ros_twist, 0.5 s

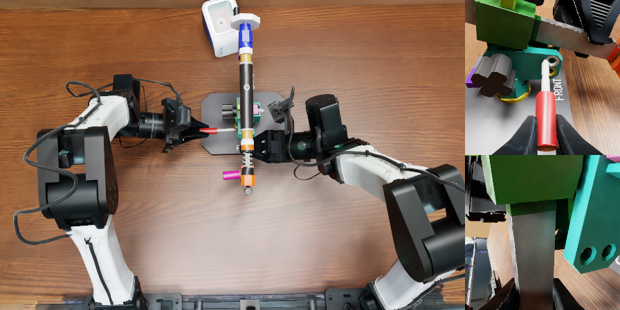R 327 3 88, 10 91 -41, 26 -42 -87, 24. L 375 101 77, 1 -95 -32, -100 0 -1, 14. Camera 49 44 896, 31 -1 -95, -2 -100 0

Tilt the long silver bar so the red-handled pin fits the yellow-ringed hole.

right_twist: {linear: {x: 0.000, y: 0.000, z: 0.000}, angular: {x: 0.00, y: 0.00, z: 0.00}}
right_gripper: {position: 0.000}
left_twist: {linear: {x: 0.000, y: 0.001, z: 0.001}, angular: {x: -0.01, y: 0.00, z: 0.00}}
left_gripper: {position: 0.000}
